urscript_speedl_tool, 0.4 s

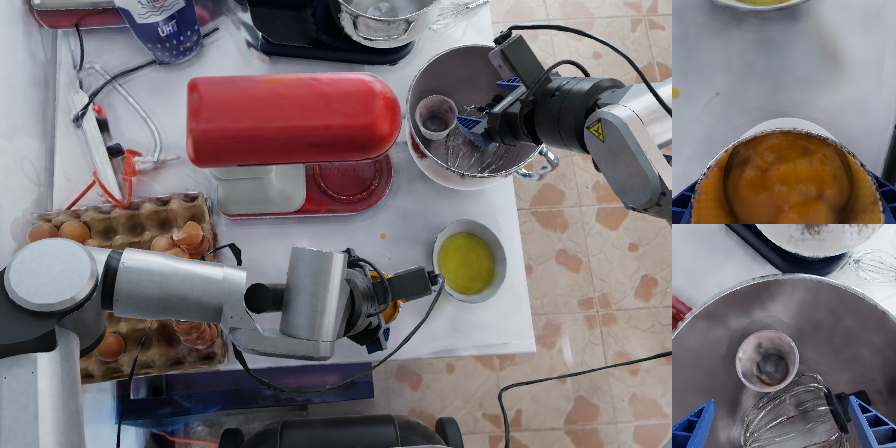R 218 798 365, -39 80 47, 77 0 64, 81. L 55 906 83, 31 94 10, 31 0 -95, 90. Camera 1005, 0 98 22, 100 0 0

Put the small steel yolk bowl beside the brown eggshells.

speedl(in_tool([0.019, 0.014, -0.130, -0.08, 0.11, 0.11]), a=5) # right
rq_move(51) # right
speedl(in_tool([-0.112, -0.072, -0.040, -0.04, -0.01, 0.10]), a=5) # left
rq_move(66) # left
